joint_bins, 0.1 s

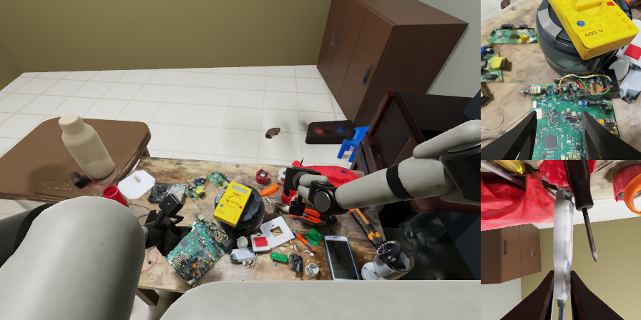R joints -55 19 -108 -65 -69 34 -32, 578 -123 148, 81 -6 -59, 14 99 8, 14. L joints 10 82 -32 -119 33 -6 -7, 396 221 146, 58 -53 -62, -71 -70 -7, 40. Torso joints 520. Base. Camera 66 59 746, 69 1 -72, 0 -100 -1

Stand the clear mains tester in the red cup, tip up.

134 126 129 133 128 127 129 0 128 128 128 128 128 128 128 114 128 128 128 128
